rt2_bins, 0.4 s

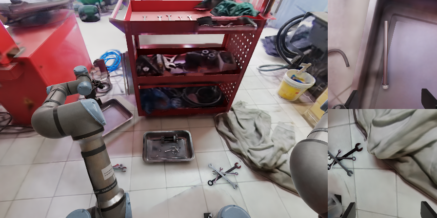R 223 -717 271, 0 38 -93, 0 -93 -38, 88. L 749 447 99, 1 -1 -100, -57 -82 0, 88. Camera -106 -15 959, 69 -3 -73, -3 -100 1

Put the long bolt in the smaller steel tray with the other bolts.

0 128 128 128 128 128 128 0 128 128 128 128 128 128 0
